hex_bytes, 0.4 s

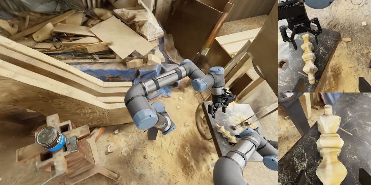R 666 1019 310, -44 79 43, 79 11 61, 88. L 523 841 412, 25 82 -52, -90 0 -44, 88. Camera 1698, 0 82 58, 100 0 0

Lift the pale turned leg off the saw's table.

7FB80281380880C80274E800800800800800800000
